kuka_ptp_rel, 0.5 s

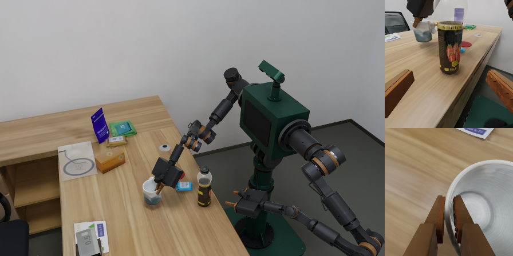R joints 153 -114 34 55 16 -76 -142, 616 27 120, 59 26 -76, 42 -91 2, 7. L joints -61 -39 144 -147 41 20 -44, 306 203 124, 56 -79 -25, -82 -58 1, 72. Base. Head 0 48. Camera 909 1210 1314, -31 -77 -56, -93 37 0

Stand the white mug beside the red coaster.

R: PTP_REL {A1 -11.52, A2 9.91, A3 0.27, A4 26.52, A5 -12.78, A6 -21.18, A7 11.67}
R: GRIP(0.0)
